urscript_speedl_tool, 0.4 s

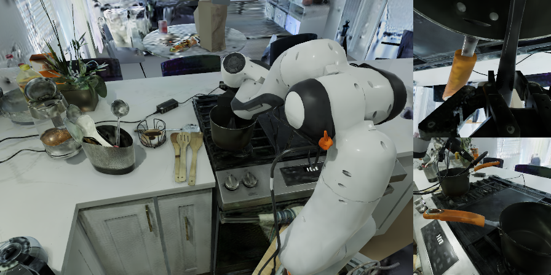R 126 562 1015, 13 68 72, -98 0 18, 27. Camera 758, 0 63 78, 100 0 0

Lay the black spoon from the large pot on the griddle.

speedl(in_tool([0.001, -0.001, -0.001, -0.01, 0.00, 0.00]), a=5)
rq_move(255)
